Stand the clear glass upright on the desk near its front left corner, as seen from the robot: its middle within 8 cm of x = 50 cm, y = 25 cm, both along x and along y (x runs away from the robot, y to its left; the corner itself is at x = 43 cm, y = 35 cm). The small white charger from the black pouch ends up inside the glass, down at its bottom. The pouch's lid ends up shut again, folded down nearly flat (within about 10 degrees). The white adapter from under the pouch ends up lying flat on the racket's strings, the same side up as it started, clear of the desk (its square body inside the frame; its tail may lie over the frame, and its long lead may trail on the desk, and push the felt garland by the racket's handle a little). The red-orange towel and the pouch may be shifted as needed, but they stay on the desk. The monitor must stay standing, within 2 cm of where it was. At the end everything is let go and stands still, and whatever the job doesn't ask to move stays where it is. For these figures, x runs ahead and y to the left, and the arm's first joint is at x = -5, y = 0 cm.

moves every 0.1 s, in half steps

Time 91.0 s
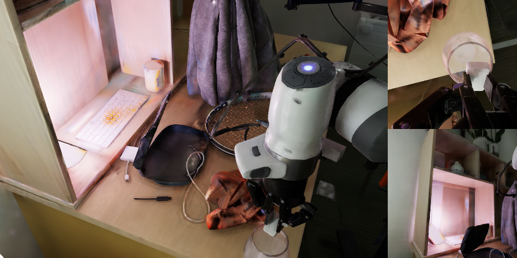C541 R538652355501600500578499438022e630530404

R502570501
R501568503
R502562504
R501554506
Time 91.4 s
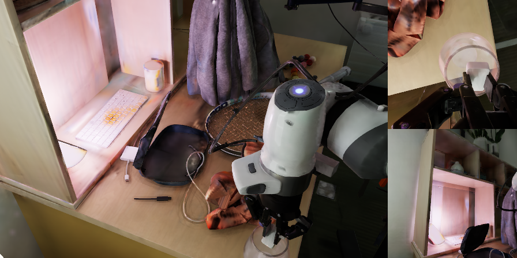C541 R538663354502600499578497438022e624533402

R501548506
R501532506504500505490
R501530506504500505490
R500526504504500505490
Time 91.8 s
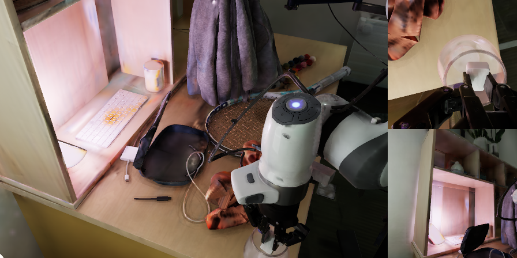C541 R538668354503600499579497438022e622536401

R500526504504502505490
R500522504502502504490
R500520504501502506490
R498520503501502506490
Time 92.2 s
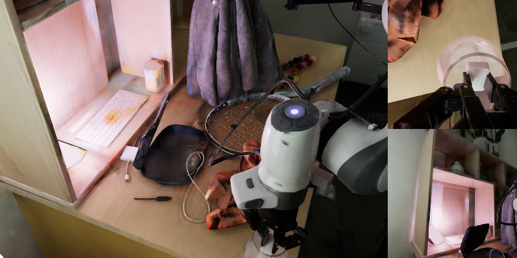C541 R538671354503600499579497439022e621537401

R500520504501502506490
R501522503504502505490
R501520503504502505490
R501514503502504504490
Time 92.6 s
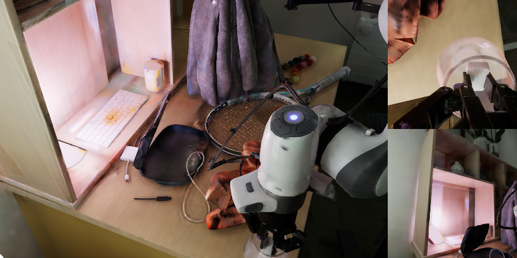C541 R538674354502600499579498439022e619538401

R501508503502504504490
R498504503501504506490
R498502503501504506490
R499502502501504506490
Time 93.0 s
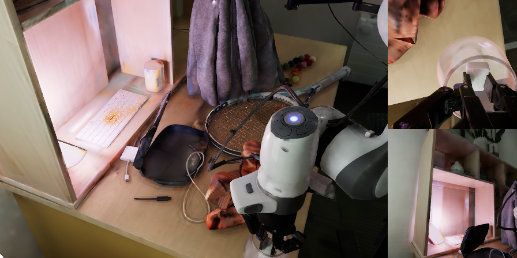C541 R538674354502600499579498439022e619538400

R502502504
R505502503
R505502503
R503500502
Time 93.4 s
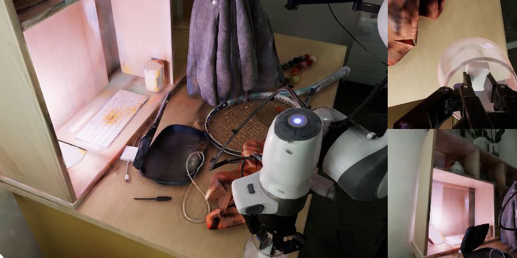C541 R538675355500600500578500438022e619538400

hold
R502496501
R502496501
R502496501
R502496501500500500514
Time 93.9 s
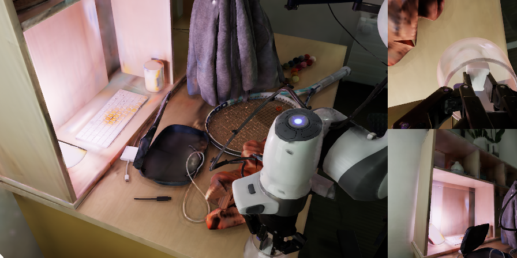C541 R538675355500600500578500438022e619538400

R502496501500500500510
R502496501500500500510
R502496501
hold
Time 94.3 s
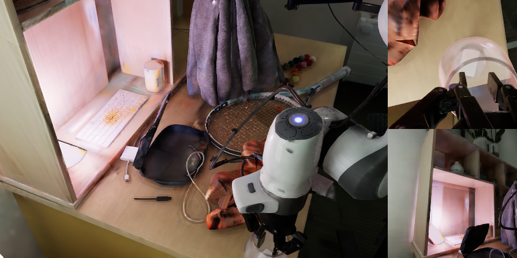C541 R538675355500600500578500438032e619538401

hold
hold
hold
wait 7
R500474500
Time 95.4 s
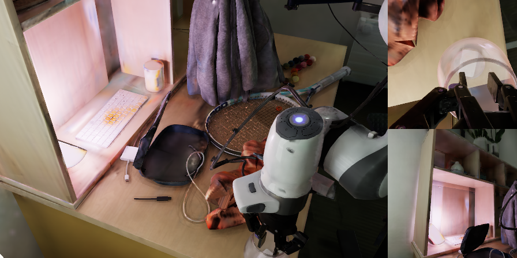C541 R538674355500600500578500438032e620538401

R500450500
R500422500
R503402502
R500396512
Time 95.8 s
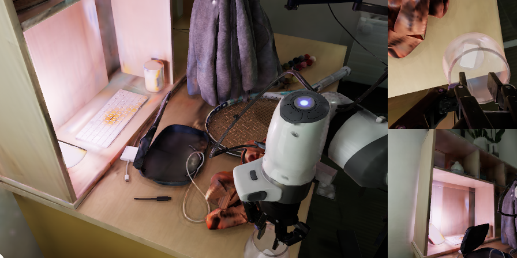C541 R537664355498600500578502437032e624534402

R495396518
R478420538501494498500
R462442552503486502500
R454464556502482504500
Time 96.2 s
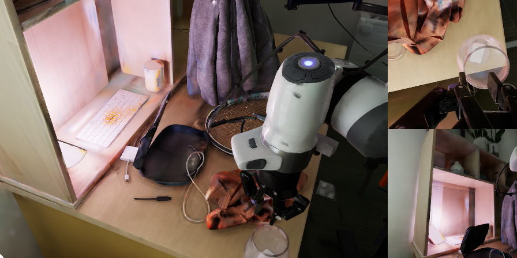C541 R534652361495600502579505438032e630529405

R447478564504482505506
R439486568506482506506
R433488571505480508505
R444492550503484507500
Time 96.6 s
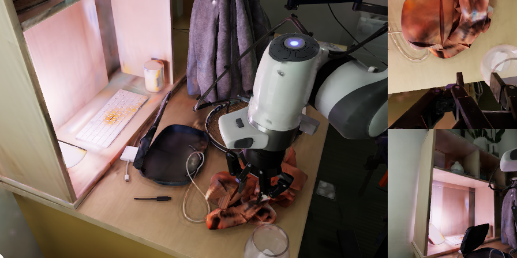C541 R528649371493600504582508443038e630529408

R443492549503484507500
R436492551503482509500
R426492559502480511500
R437496545502484508500
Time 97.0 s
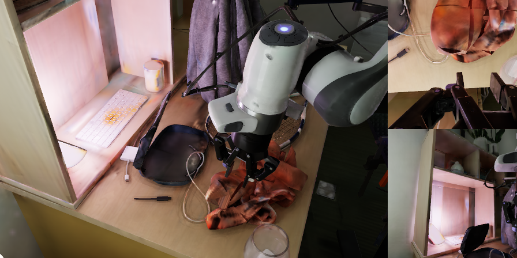C541 R520646381488599506585514449038e629529410

R435498549502484508505
R431498551503482509505
R422498559503480509500
R433504545503484507500
